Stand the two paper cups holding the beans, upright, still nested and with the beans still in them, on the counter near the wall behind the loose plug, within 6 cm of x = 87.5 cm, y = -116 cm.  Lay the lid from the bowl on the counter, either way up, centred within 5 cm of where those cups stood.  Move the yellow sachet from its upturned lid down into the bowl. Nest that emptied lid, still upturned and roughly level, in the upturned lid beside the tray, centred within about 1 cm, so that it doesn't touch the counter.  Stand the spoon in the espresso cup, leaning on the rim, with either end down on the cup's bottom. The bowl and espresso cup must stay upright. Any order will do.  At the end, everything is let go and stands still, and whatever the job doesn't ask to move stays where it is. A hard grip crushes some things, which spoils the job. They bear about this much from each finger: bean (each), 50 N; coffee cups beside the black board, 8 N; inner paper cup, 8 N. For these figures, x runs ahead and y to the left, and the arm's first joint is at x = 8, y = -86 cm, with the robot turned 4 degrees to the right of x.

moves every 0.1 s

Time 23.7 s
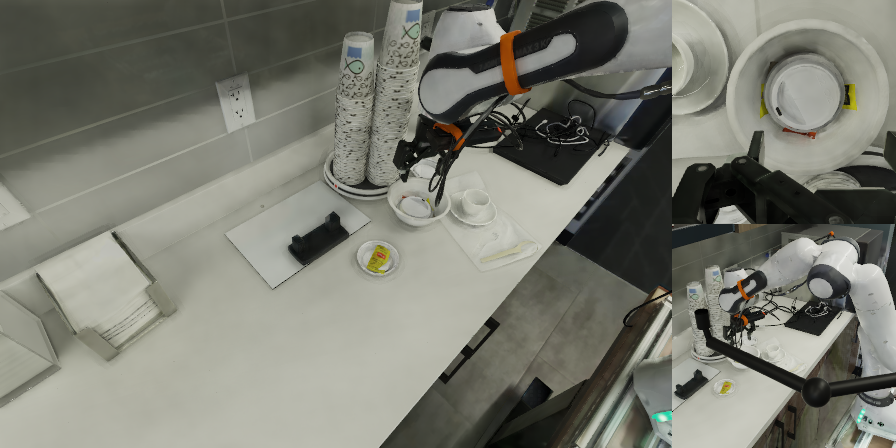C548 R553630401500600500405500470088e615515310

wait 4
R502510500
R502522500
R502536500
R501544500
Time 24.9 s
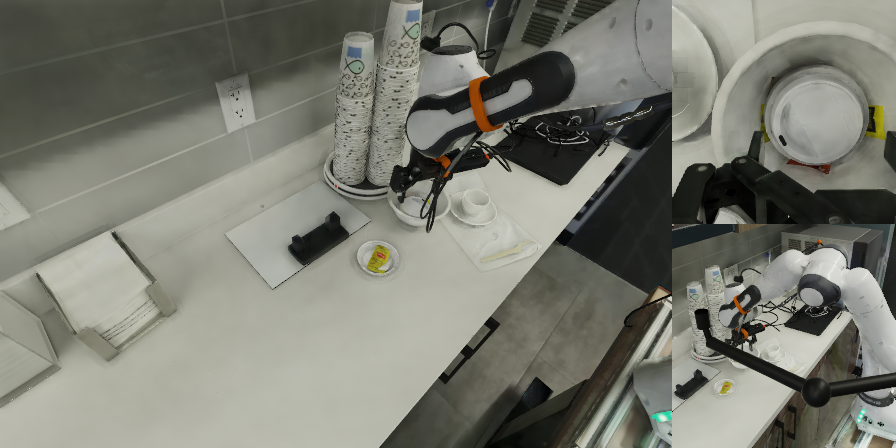C548 R555646400504600499405503470088e608521313

R499519502501499504500
R499516502501499504500
R499514501501499503500
R499513501501499503500
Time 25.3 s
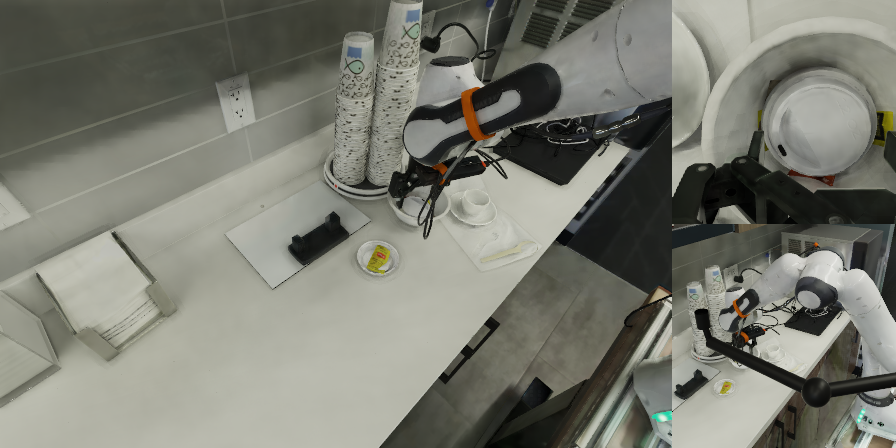C548 R555650400503600499404503471088e607523314

R499512501501498503500
R500511500501498504500
R502510498501499504500
R502507498501499503500
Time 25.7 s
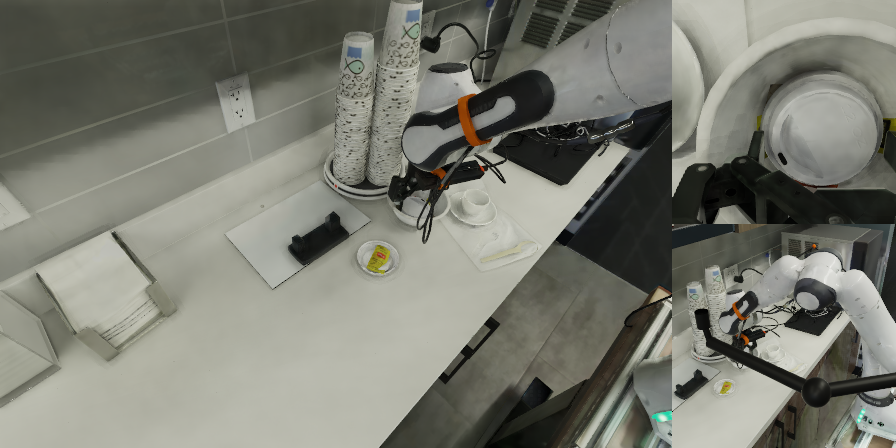C548 R555653400503600499404503471088e606524315

R502505499501499503500
R500503500501499503500
R500502500501499503500
R500502500501499503500
R500502500501499503500
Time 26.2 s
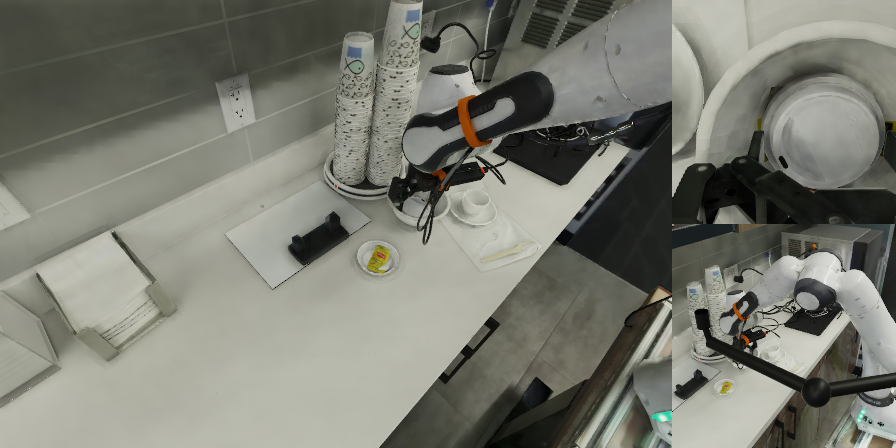C548 R555654399502600499404502471088e606524315

R501502500501499503500
hold
hold
R500499498
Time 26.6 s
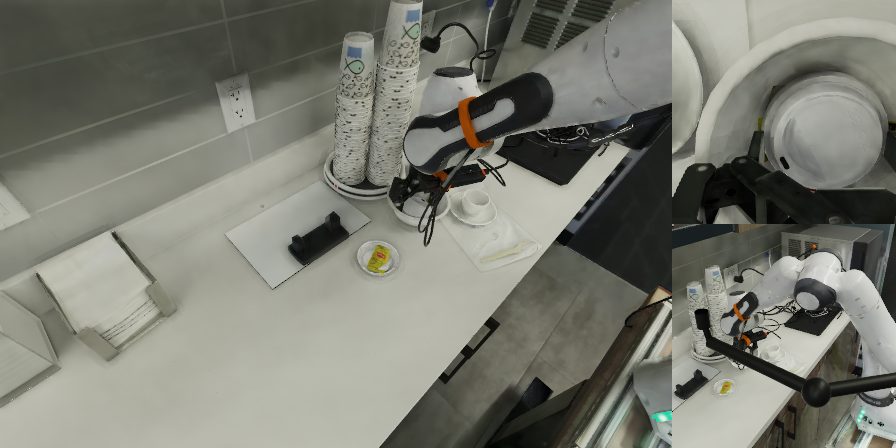C548 R555654400501600500405500470088e606524315

R500499497
R500499497
R500499497
R500499497
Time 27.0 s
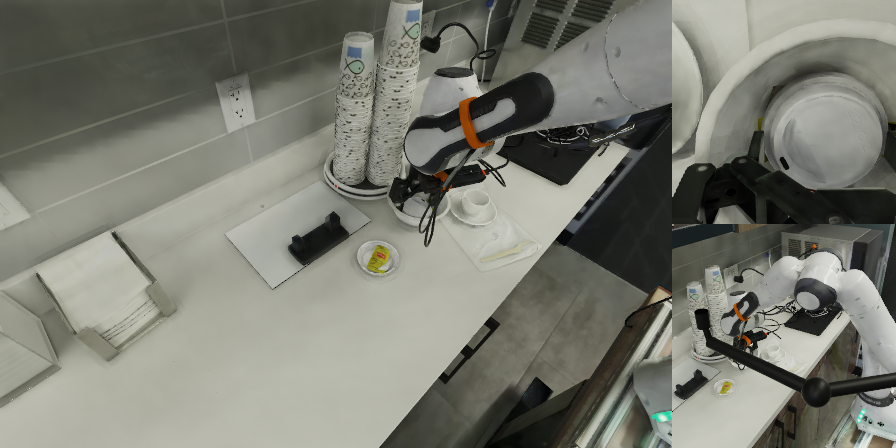C548 R555654400500600500405500470088e606524315

R500499498
hold
hold
hold
hold
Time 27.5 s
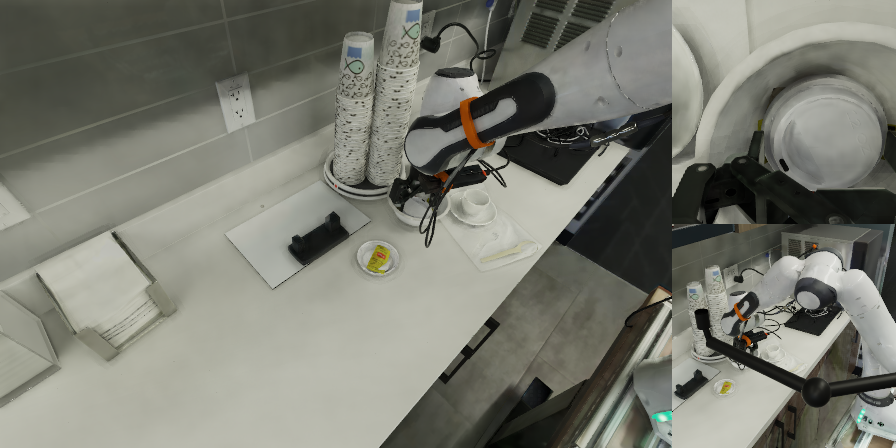C548 R555654399500600500405500470088e606524314

R500499500500500500460
R500499500500500500460
R500499500500500500460
R500499500500500500460
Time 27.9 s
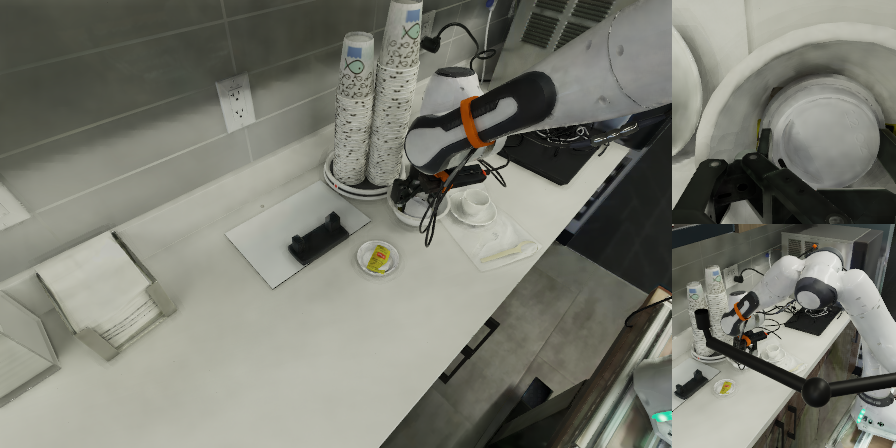C548 R555654399500600500405500470078e606523314

R501500500500500500460
R501500500500500500460
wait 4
R500490501
R500480501
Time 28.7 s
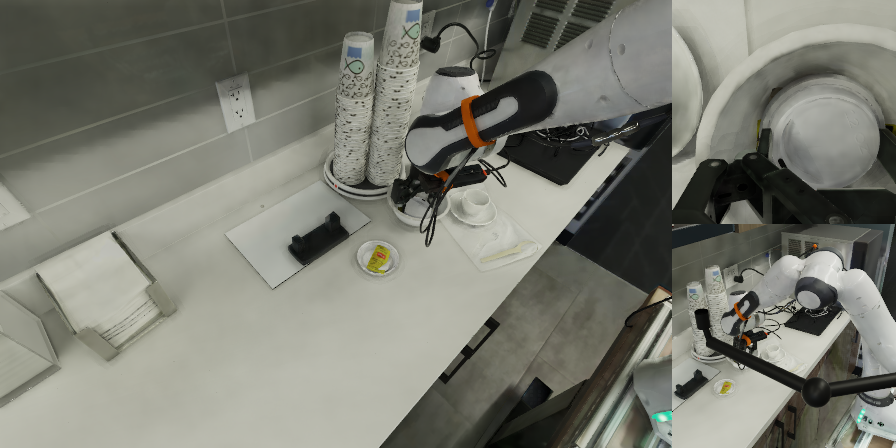C548 R555653399499600500405499470078e607523314

R500466501
R502456499
R504451498
R505450497
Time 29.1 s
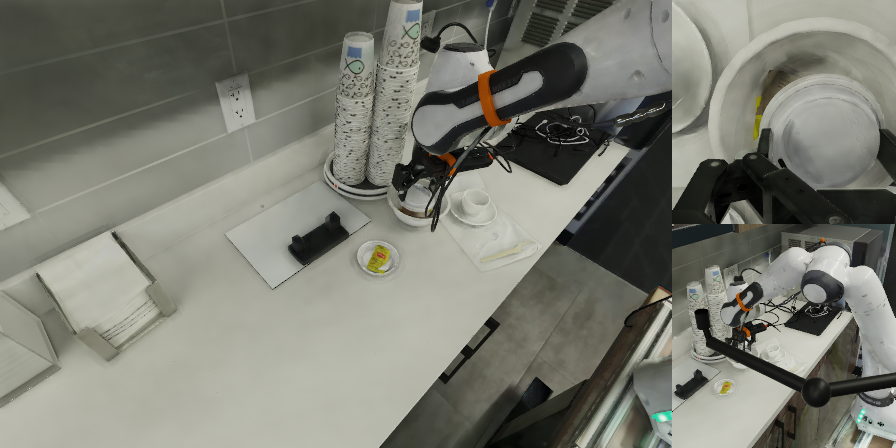C548 R553642400497600500405498468078e611518313

R506465497499501497490
R506479498500502497490
R506492499500502496490
R506499500500502495490
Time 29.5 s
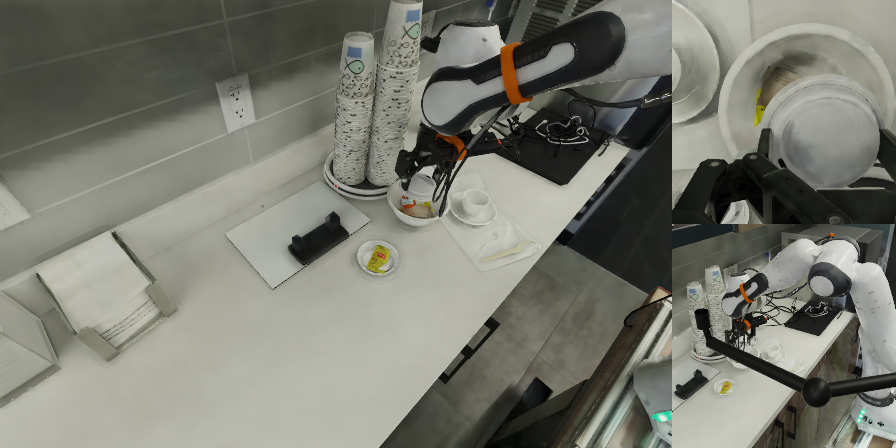C548 R553635399496600499405496468078e616515312

R506501500500502495490
R505501501501502495490
R503500502501501496490
R501500502
